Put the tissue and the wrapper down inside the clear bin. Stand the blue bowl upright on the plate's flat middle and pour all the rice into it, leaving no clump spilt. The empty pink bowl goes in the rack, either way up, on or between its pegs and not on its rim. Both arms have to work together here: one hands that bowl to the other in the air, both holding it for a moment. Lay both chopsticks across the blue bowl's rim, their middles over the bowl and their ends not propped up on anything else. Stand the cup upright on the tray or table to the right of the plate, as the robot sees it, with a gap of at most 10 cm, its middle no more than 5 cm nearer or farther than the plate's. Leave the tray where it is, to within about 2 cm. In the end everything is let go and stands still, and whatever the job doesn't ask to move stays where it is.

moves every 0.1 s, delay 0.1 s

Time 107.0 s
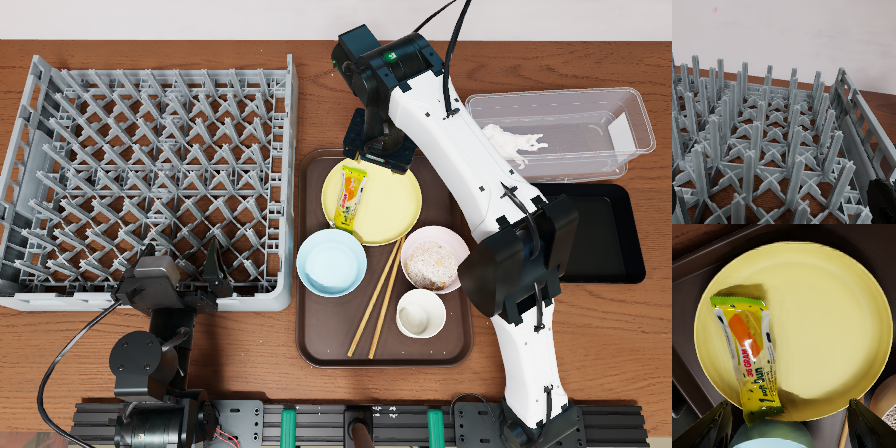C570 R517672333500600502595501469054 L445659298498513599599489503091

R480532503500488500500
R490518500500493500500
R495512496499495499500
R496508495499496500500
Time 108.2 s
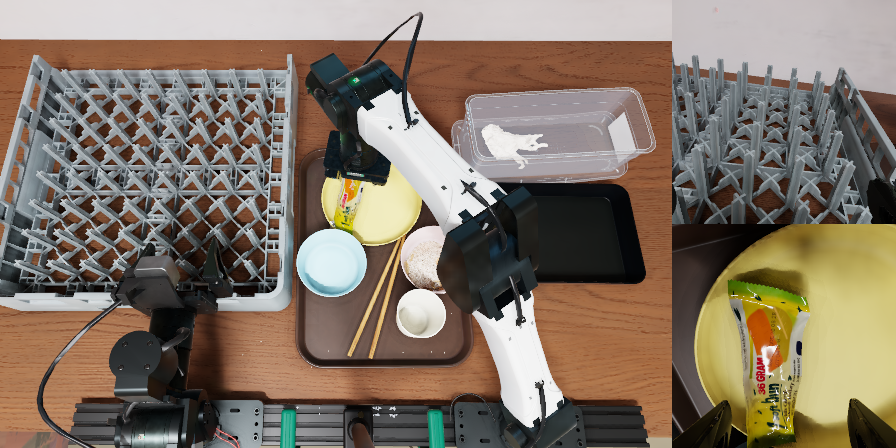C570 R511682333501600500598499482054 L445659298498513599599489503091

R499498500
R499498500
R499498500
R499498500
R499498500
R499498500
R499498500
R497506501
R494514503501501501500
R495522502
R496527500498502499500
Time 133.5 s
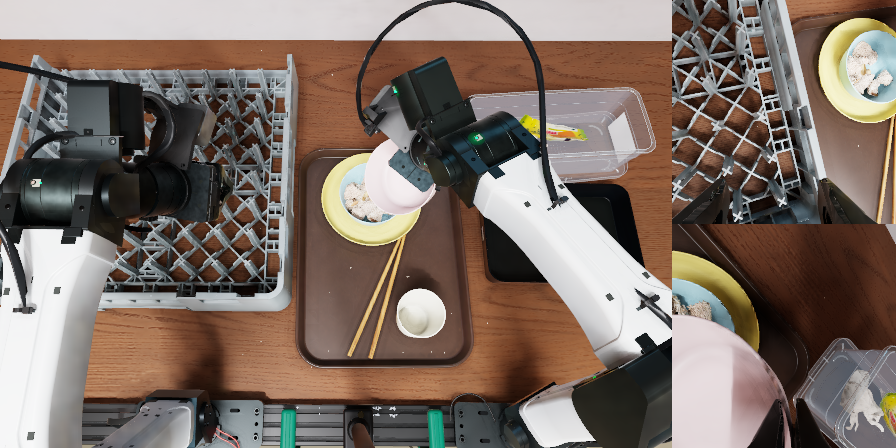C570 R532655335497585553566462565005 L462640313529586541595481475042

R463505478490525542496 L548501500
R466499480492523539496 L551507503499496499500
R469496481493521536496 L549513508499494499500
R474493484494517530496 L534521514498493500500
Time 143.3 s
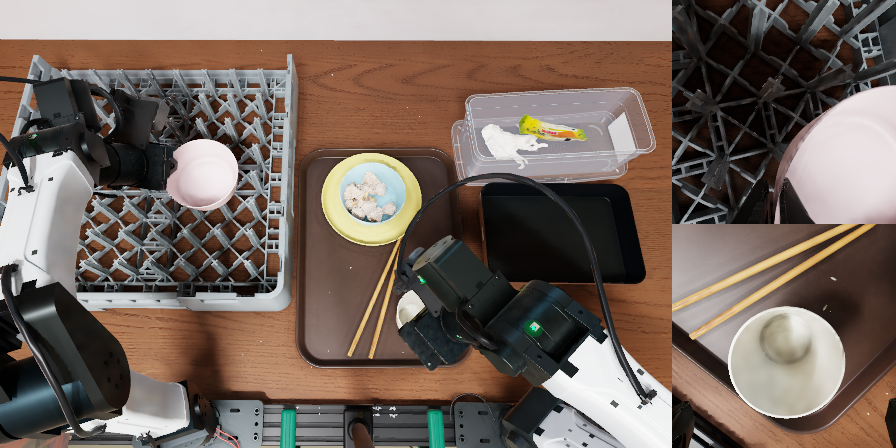C570 R536669274483597517574501568091 L435668335526587542596482477005

L500504499500502497496
L500504499500502497496
L500503499
L501503499
L501502499
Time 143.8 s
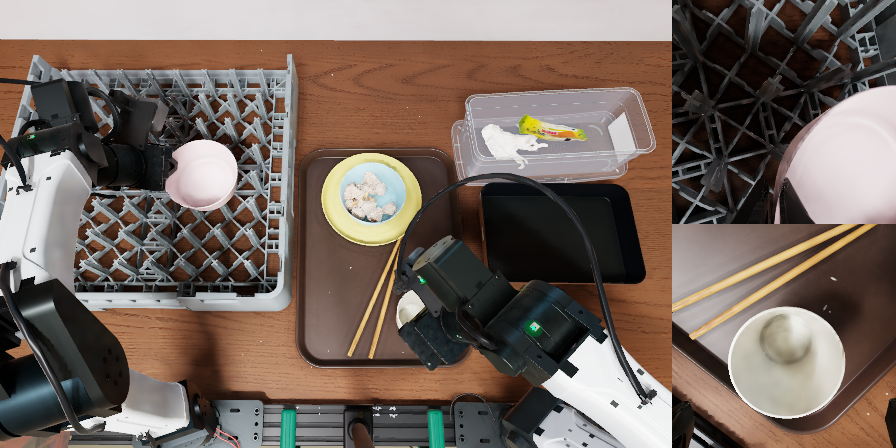C570 R536669274483597517574501568091 L435669335529586542595480476005

L500502499
hold
hold
hold
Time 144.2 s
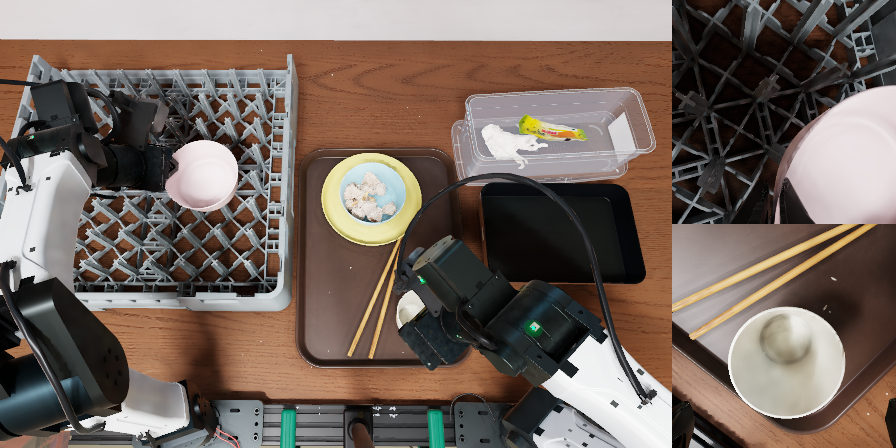C570 R536669274483597517574501568091 L435669335530586542595479475005

hold
R498510502 L499501499499500501540
R496521504 L499501499499500501540
R496529504 L499501500500500501530
R497532503497500498500 L499500500500500501507
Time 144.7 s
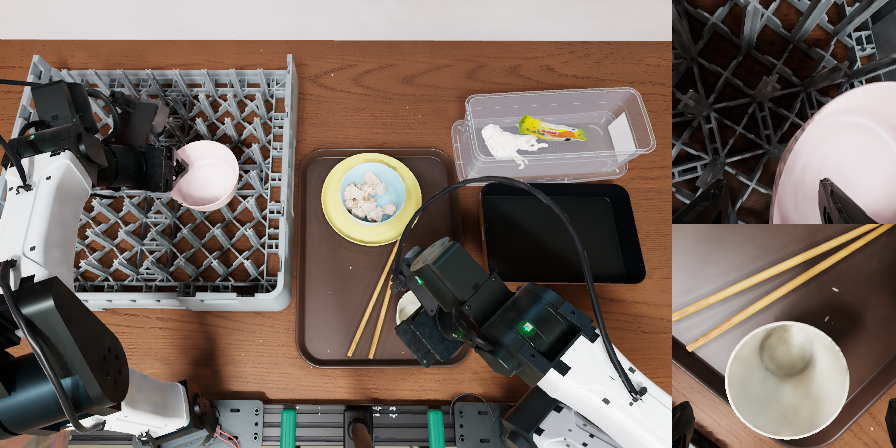C570 R535673275481596520574501568091 L435669335530586542595479475045

R497532503497500498500 L499478502503500502500
R497531502497500498500 L498455504506500503500
R500521500498500498500 L497439505507500503500
R501512498498500498500 L496427508510500504500
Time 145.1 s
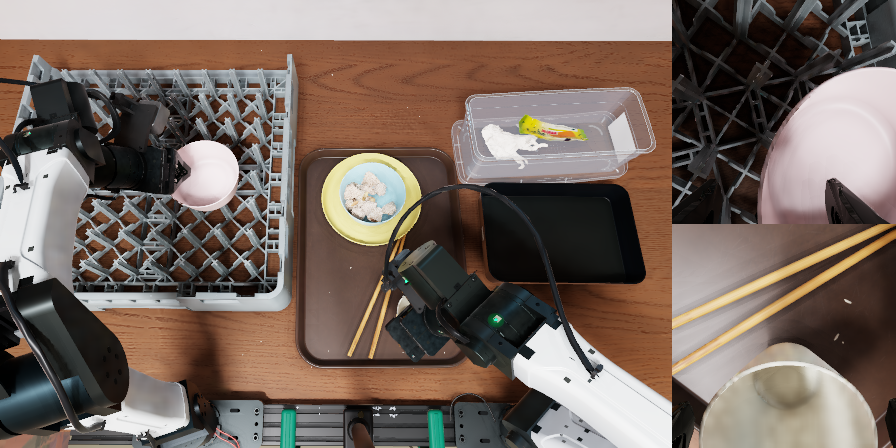C570 R533683277482597519574501568091 L436666333531587538594477476049

R501504499 L492434495509500504500
R500502500 L488442483507499503500
R501502500 L484458471505500502500
R501502500 L483469466505501501500
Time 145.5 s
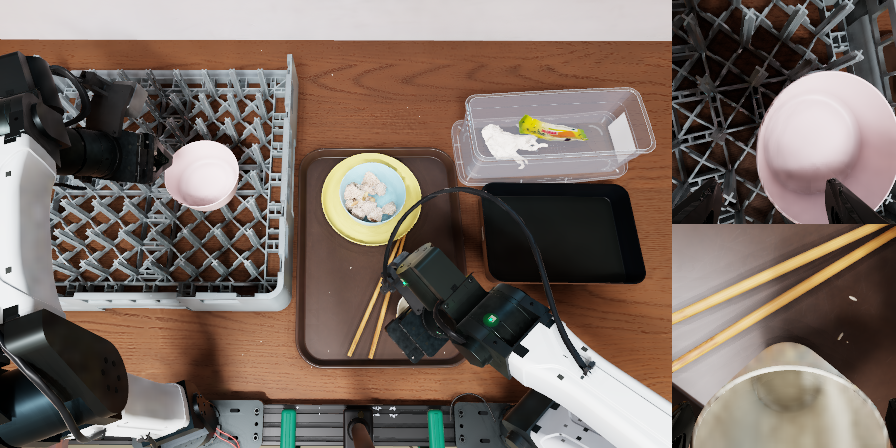C570 R533684277482597518573501568091 L433653329530587538595477478049

R501502500 L486472469506502501500
L491474472506503501500
L499480483505504501500
L503485492505503501500
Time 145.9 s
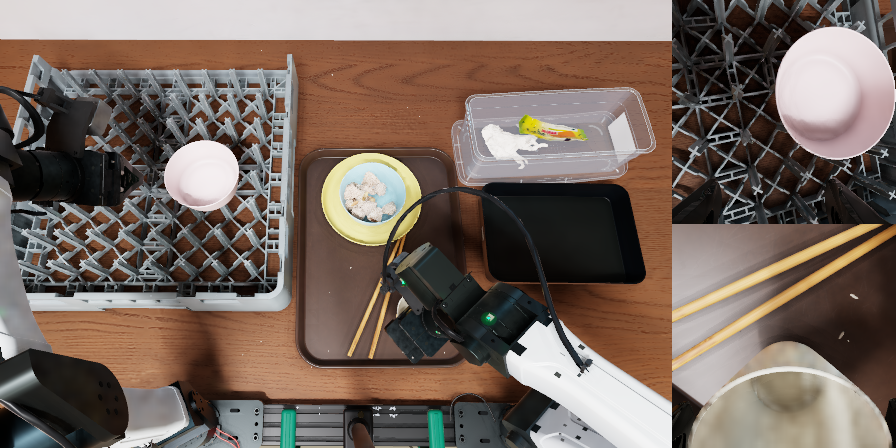C570 R533685277483597518574501568091 L426647318529587539595478478049

L505488498505503501500
L505488498504502500500
L504488498504501500500
L504488498504501500500
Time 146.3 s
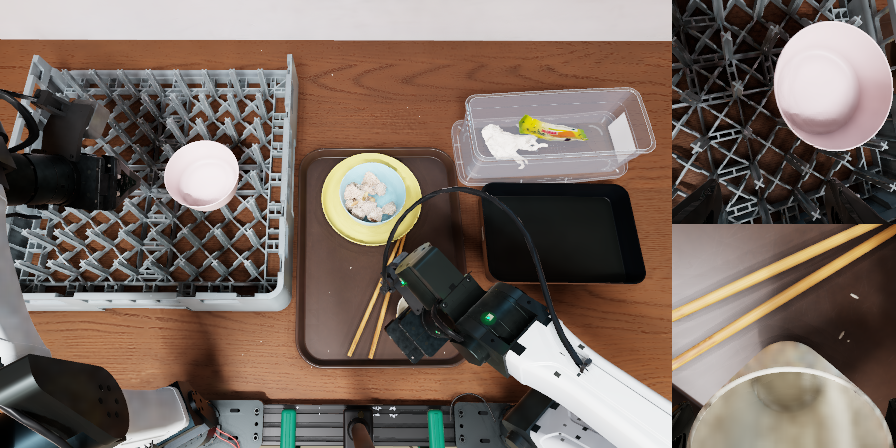C570 R533685277483597517574501568091 L426647318530587539595478476049

L503490498503500501500
L502493499
L501497500
hold
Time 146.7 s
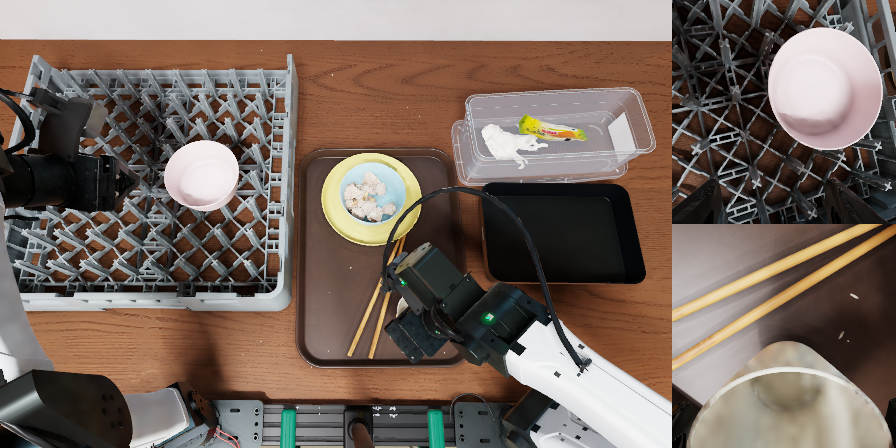C570 R533685277483597518574501568091 L427644318529586542595480475049

hold
R499500500500500500474
R500500500500500500474
R500500500500500500488
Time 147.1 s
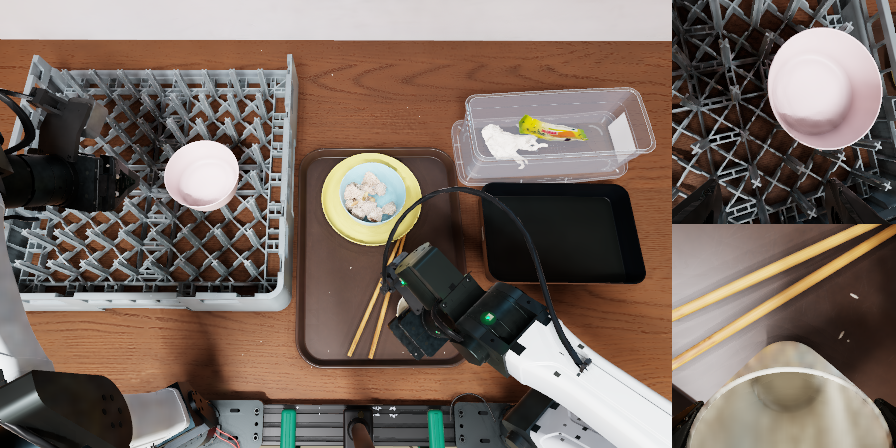C570 R533685277483597517574501568076 L427644318529586542595480475049

R500500500500500500491
R500499500500500500492
R500500500500500500492
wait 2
R497479503502500502490
R494458506504500505490
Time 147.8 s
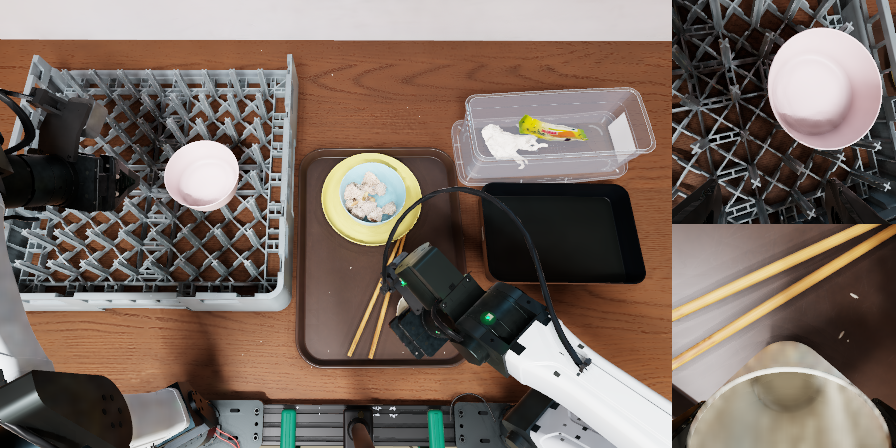C570 R534685276484597517574501568074 L427644318529586542595479476049

R496443514504504504490
R499437521504508504490
R507456531502517503490
R511476540502525502490
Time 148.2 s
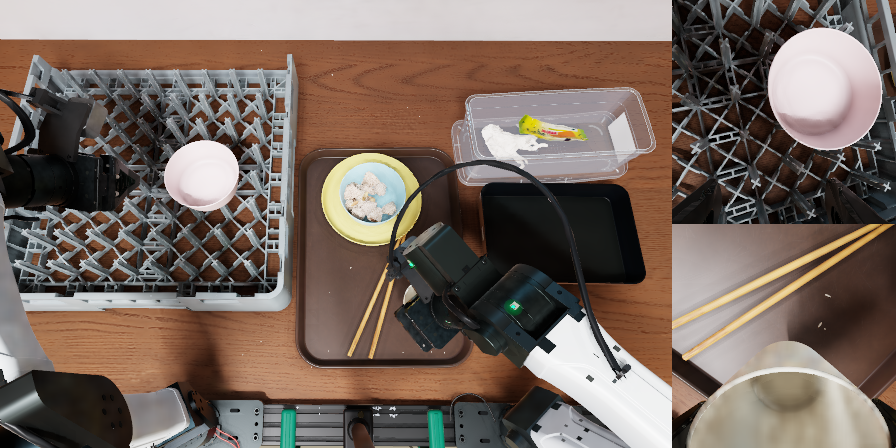C570 R535670280484597518577501564074 L427644318529586542595479476049

R514493545499531500490
R516497547499534500490
R517495553501537500490
R517492556502539501490
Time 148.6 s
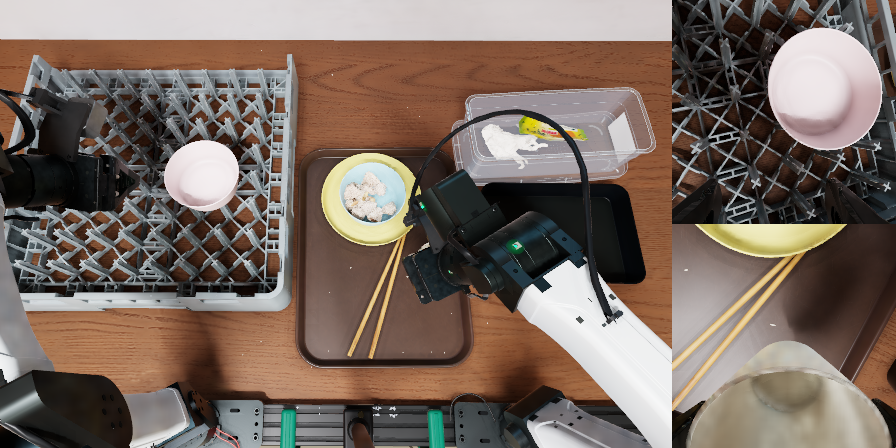C570 R541668295493598519594500534074 L427644318529586542595479476049

R517489560504540501490
R518489560504540501490
R517499553504536501490
R516509546503533501490
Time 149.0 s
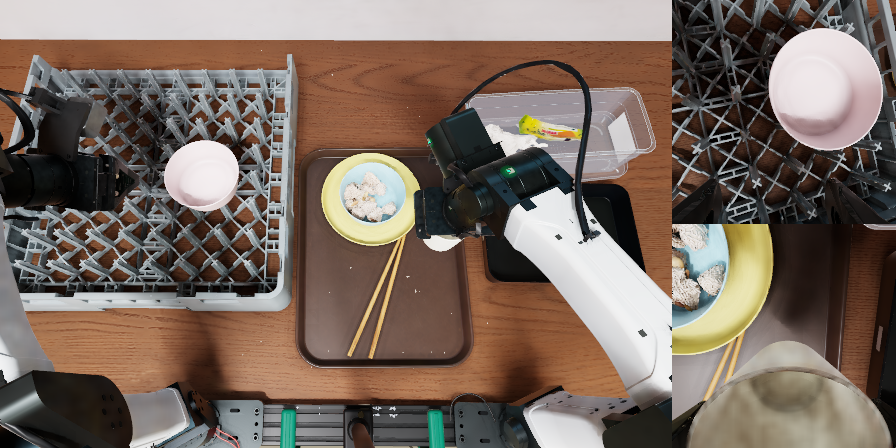C570 R546667311501598522600499500074 L427644318529586542595480476049

R510520531502522501490
R505524522503514501490
R502515511502507501490
R504510502500505499490
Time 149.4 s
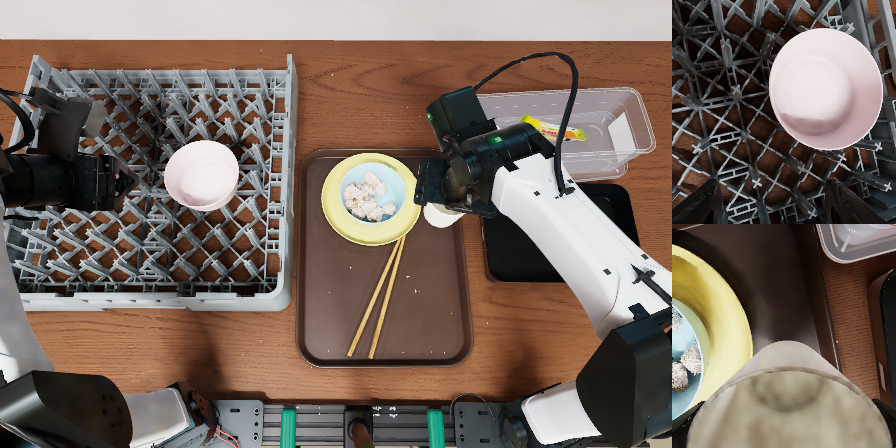C570 R548673321504597523598501479074 L427644318529586542595480476049

R504506500499503499490
R504504500
R503504500
R503504500
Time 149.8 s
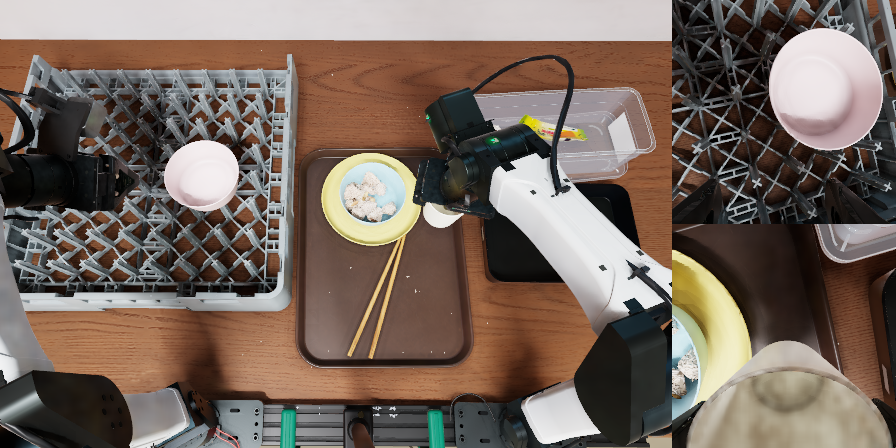C570 R548674322505597523597501478074 L427644318529586542595480476049

R503504500
R502503500
R501501500
hold
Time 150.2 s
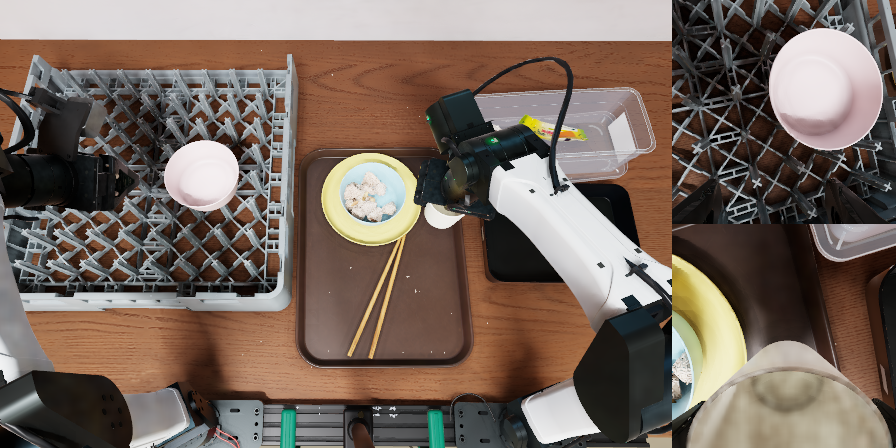C570 R549675321506597522597500476074 L427644318529586542595480476049

hold
R501506500
R502512500
R502516499
R501518499
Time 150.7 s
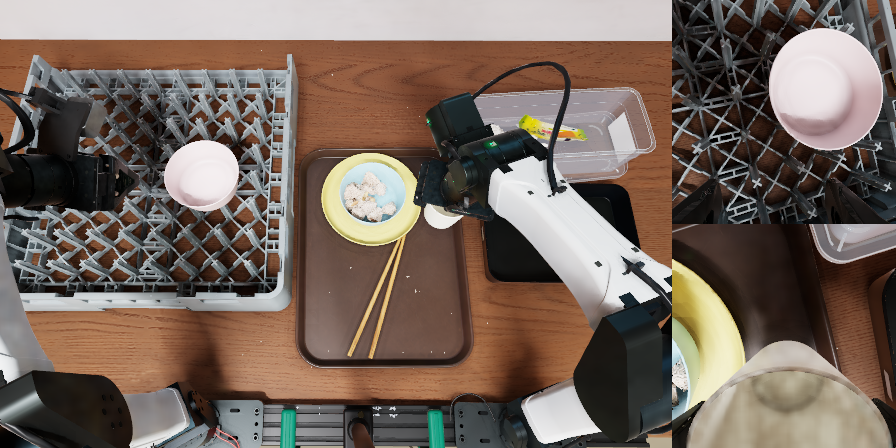C570 R549678322506597523597500476074 L427644318529586542595480476049

R500516499
R500514498
R500511498
R500510499
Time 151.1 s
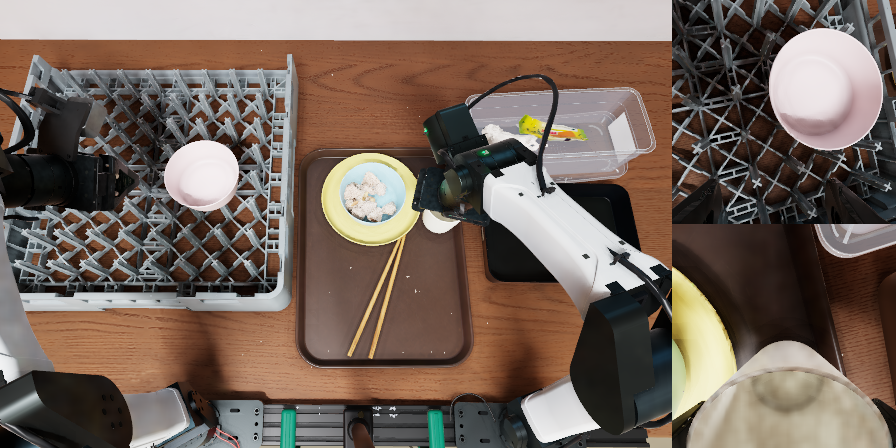C570 R549683322506597523597500475074 L427644318529586542595480476049

R500506499
R500503499
hold
hold
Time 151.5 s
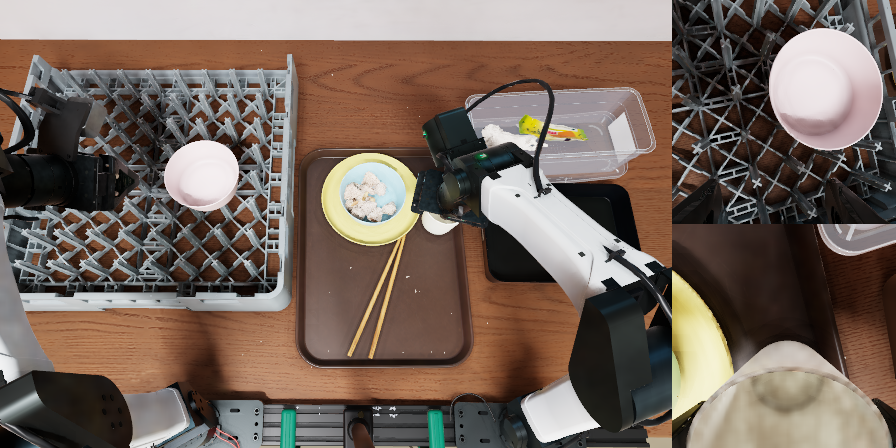C570 R549685322506597523597500475074 L427644318529586542595480476049

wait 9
R500501499500500500518
R500501499500500500518
R500500499500500500512
R499496503
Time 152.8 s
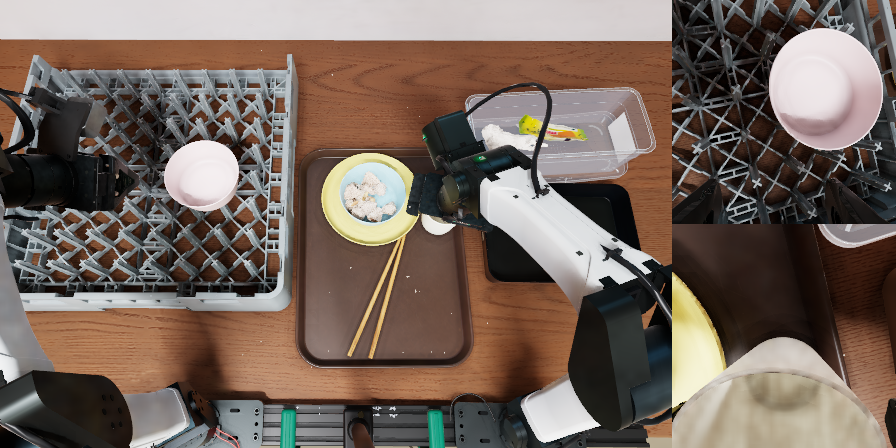C570 R550686321506597522597499475091 L427644318529586542595480476049

R499495503
R499495503
R497474507504500502500
R496452511507500503500
R495436511508500503500
R496428509509500503500
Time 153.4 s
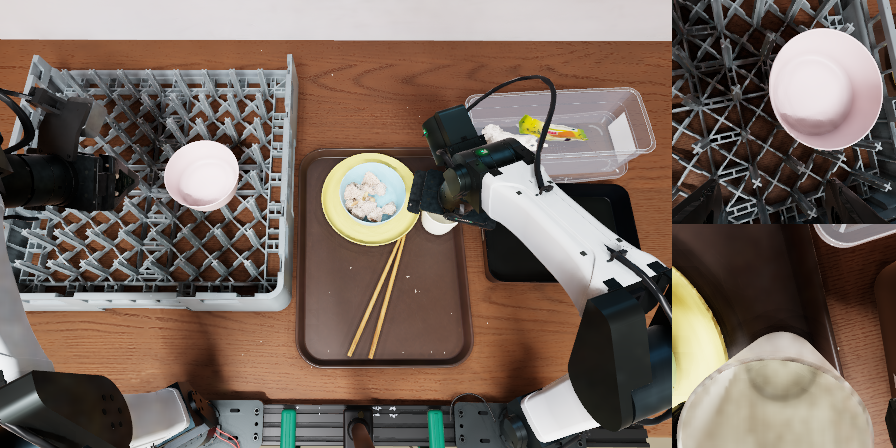C570 R550681321507598521597499476091 L427644318529586542595480476049

R485444490505501503461
R474463473500501503461
R465487455495504503482
R462501446493509504500
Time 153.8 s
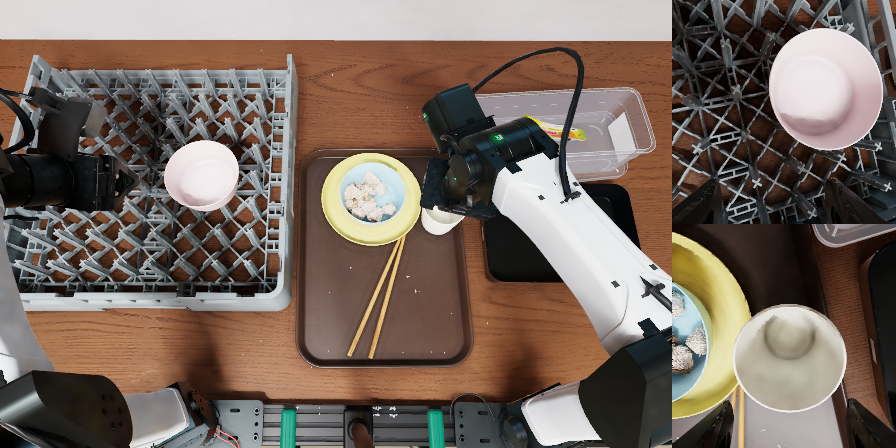C570 R545668316506598520597499477053 L427644318529586542595480476049

R461505440493512505500
R460505434491513505500
R461511444493513506500
R464519453495513506500
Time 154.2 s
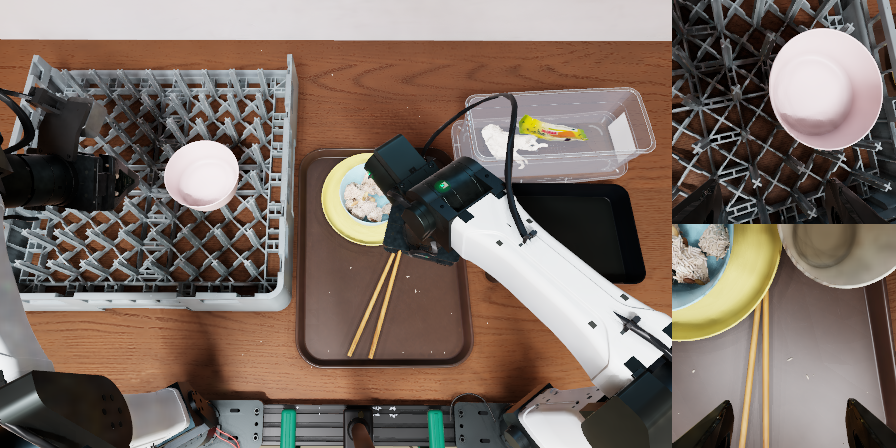C570 R532671298506599511596497474053 L427644318529586542595480476049

R476525470496511504500
R483526485498509504500
R492518493498507502500
R497512492497504500500
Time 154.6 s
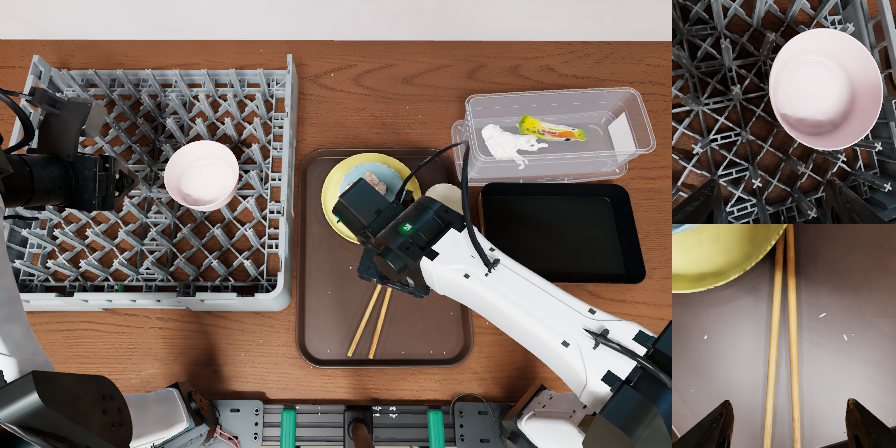C570 R525678290503600509594500467053 L427644318529586542595480476049

R497505493497502501500
R496503493
R496503493
R497503494
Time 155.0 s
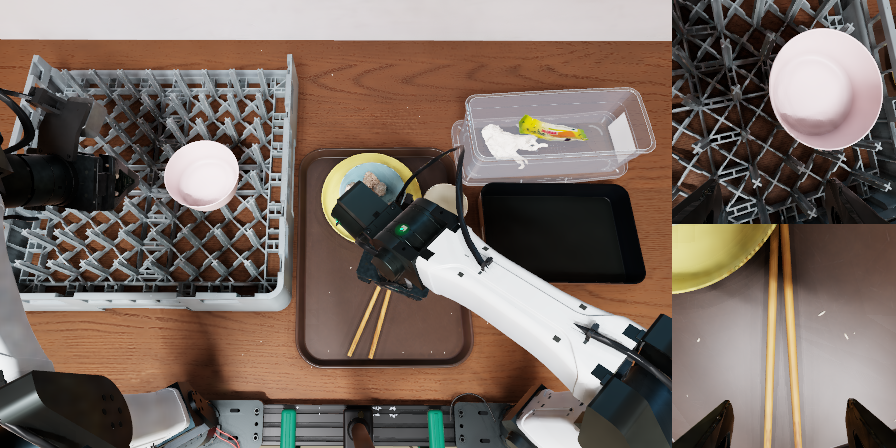C570 R525680290503600507594499465053 L427644318529586542595480476049

R497502495
R498501497
R499500498
hold
